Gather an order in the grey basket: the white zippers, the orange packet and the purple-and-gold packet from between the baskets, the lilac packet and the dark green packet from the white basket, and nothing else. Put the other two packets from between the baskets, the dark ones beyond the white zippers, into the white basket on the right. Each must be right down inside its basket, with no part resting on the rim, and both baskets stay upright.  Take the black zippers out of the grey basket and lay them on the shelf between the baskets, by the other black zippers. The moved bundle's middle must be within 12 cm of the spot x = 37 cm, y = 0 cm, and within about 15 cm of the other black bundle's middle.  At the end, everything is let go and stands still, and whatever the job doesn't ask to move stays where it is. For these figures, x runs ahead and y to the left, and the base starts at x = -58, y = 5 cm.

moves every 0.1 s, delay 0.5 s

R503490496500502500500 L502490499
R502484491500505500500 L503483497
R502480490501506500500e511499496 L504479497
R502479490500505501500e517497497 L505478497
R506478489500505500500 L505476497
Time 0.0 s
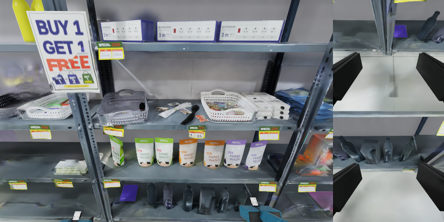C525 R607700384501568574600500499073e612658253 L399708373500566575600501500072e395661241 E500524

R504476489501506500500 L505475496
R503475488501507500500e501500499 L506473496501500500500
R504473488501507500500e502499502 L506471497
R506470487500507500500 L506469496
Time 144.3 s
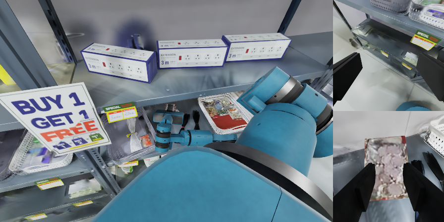C546 R504664407510558581599501488035e566647344 L357665261442562552567500575072e375636153 E451546

R487499497500496500490
R486499497500496500490
R485499497500496500490
R486499497500496500490
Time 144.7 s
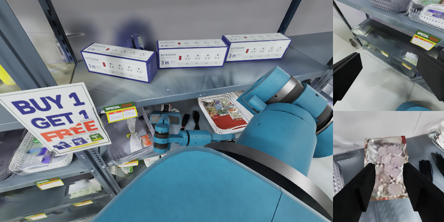C546 R498663405505558581600501494035e564646345 L357665261442562552567500575072e375636153 E451546

R487499497500496500490
R486498497500496500490
R486498497500496500490
R487499497500496499490
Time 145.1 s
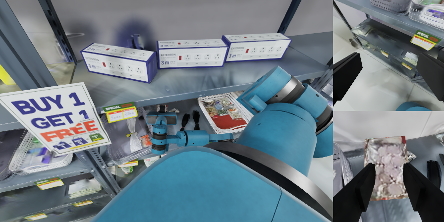C546 R492663404500558582600501500035e562646345 L357665261442562552567500575072e375636153 E451546

R487499497500496499490
R486499497499496500490
R486499497499496500490
R487499497500497500490
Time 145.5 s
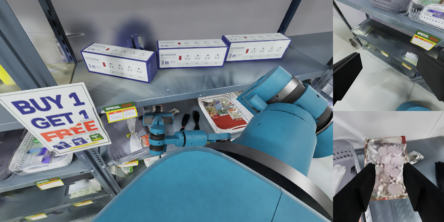C546 R487663403495558581600501506035e560646345 L357665261442562552567500575072e375636153 E451546

R486499497500497500490
R486499497499496500490
R486500497499496500490
R486500497500496500490e495501496
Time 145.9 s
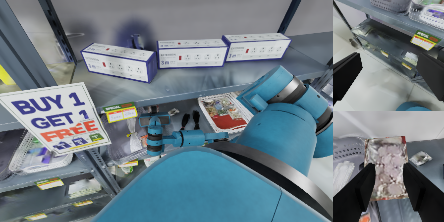C546 R481663402490559580599500511035e557645346 L357665261442562552567500575072e375636153 E451546

R486500496500496500490e494501496
R487501496499496500490
R487501497499496500490
R487501497499497500490
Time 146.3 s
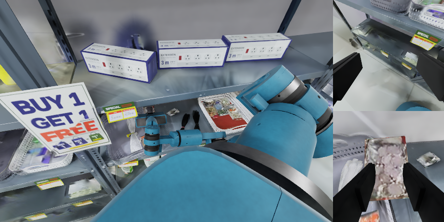C546 R475663401486559579599501517035e555645346 L357665261442562552567500575072e375636153 E451546

R486502497499497499490
R486503497499496499490
R487502497498496500490
R487502497498497500490
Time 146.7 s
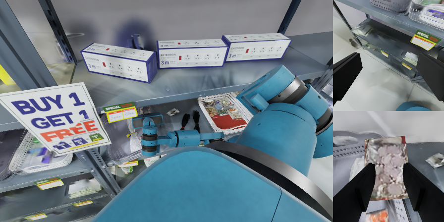C546 R469663399481560578597501522035e552645346 L357665261442562552567500575072e375636153 E451546

R486503497499497500490
R486504496499496499490
R487505496498496499490
R487504497498497500490
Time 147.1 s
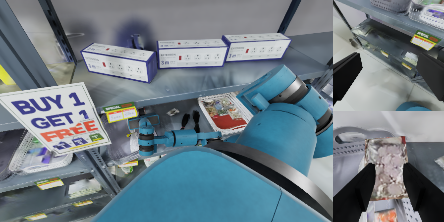C546 R464664398478562575596501528035e550644346 L357665261442562552567500575072e375636153 E451546

R488504497498497499490
R488505497498497499490
R487506497498497499490
R487506497498497499490
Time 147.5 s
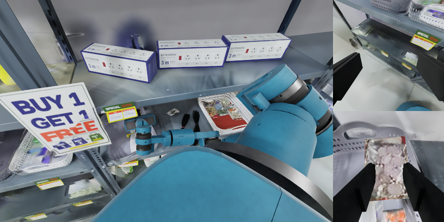C546 R458666396474564573595501533035e547644347 L357665261442562552567500575072e375636153 E451546

R488506497498497499490
R489507497498497499490
R489507497497497499490
R489507498497498499490
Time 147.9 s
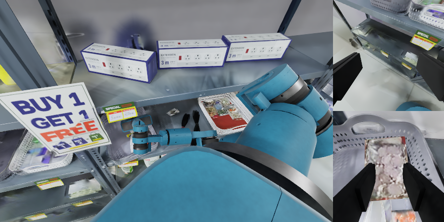C546 R453668396472566570593501536035e545643347 L357665261442562552567500575072e375636153 E451546

R489508498498498499490
R489509497498497499490
R490509497497498499490
R490508498497498499490
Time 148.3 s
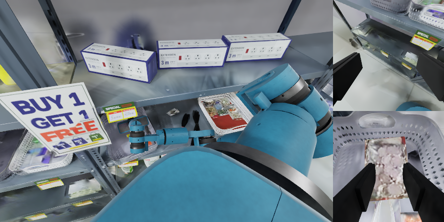C546 R448672394470569565591501541034e542642347 L357665261442562552567500575072e375636153 E451546

R490509498497498498490
R491510498497498498490
R490509497497498499490
R491509498497498499490
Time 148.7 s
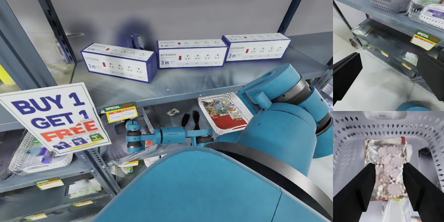C546 R444675393469572562590501543034e539641347 L357665261442562552567500575072e375636153 E451546

R492510498497498498490
R493511498497499498490e491499495
R492511498497499498490e491499495
R492511497496498498490
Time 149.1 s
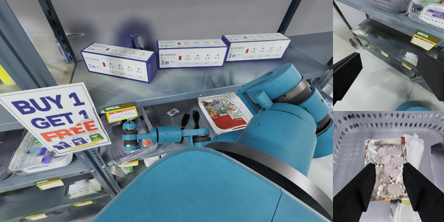C546 R439679392469575558589501546034e536640347 L357665261442562552567500575072e375636153 E451546

R494507498
R497504500
R499501500500500500519
R500500500500500500519
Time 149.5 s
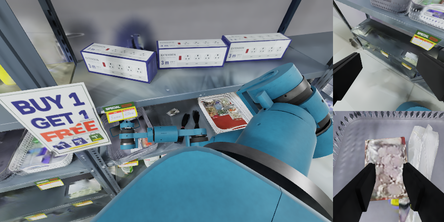C546 R436685391470579553588501548034e533640347 L357665261442562552567500575072e375636153 E451546

R499500500500500500512
hold
hold
hold
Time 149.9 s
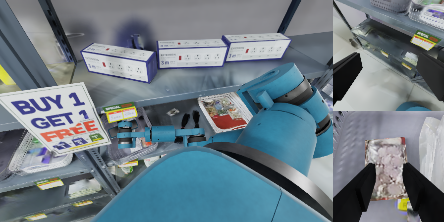C546 R434687391470581551587502549037e531639346 L357665261442562552567500575072e375636153 E451546

R505491502502503501500
R511483505504506502500
R519473510507509504500
R525465514510512505500
R530465516511514504500
R532468517510515503500
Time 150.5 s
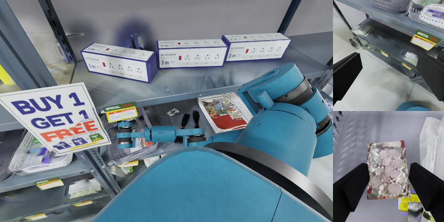C546 R434685391470580552588502548052e531639346 L357665261442562552567500575072e375636153 E451546

R518483509505509502500
R504496502
hold
hold
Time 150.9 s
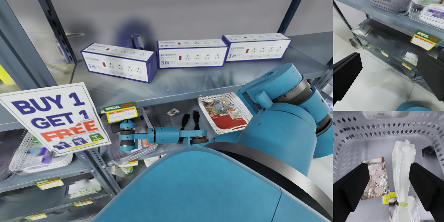C546 R445672396476570567595502532052e534641345 L357665261442562552567500575072e375636153 E451546

hold
R504497502502502500500
R509494505503504500500
R511494506502505500500
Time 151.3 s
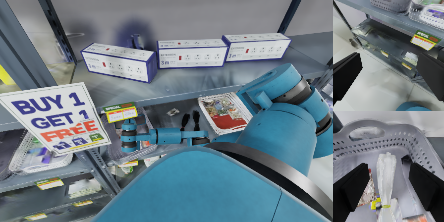C546 R449668399480567572597502525052e535641345 L357665261442562552567500575072e375636153 E451546

R511494507502505501500
R512495507502504501500
R512497507502504500500
R512497507502505500500
R512497507501505500505
R512499507501505500506
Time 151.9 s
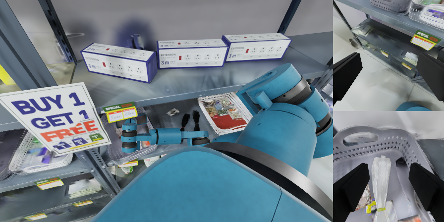C546 R453665401485564575598502518052e536641345 L357665261442562552567500575072e375636153 E451546

R512500507501505500500
R513501507501505500500
R512500507501505500500
R512501507501505500500
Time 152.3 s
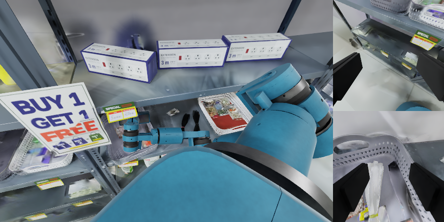C546 R459664404490562578599502512055e537642345 L357665261442562552567500575072e375636153 E451546

R512501508501505500500
R513502508501505500500
R513502507501505500500
R512502507500505500500
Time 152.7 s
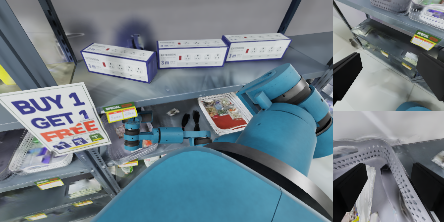C546 R463664406495561579600502505058e538642345 L357665261442562552567500575072e375636153 E451546

R512502507500505500500
R512502507501505500500
R512502507501505500500
R512503507500505500500
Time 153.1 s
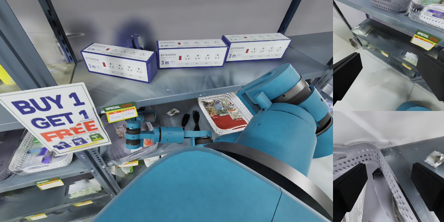C546 R468665409501560580600502498058e539642346 L357665261442562552567500575072e375636153 E451546

R512504507500506500500
R512504507500506500500
R511503507500505500500
R511503507500505500500
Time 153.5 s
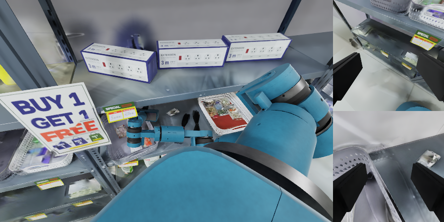C546 R474666412507559580599502489058e540642346 L357665261442562552567500575072e375636153 E451546

R512504507500505500500
R512504507500505500500
R512504507500505500500e499501497
R511504507500505500500e498501497
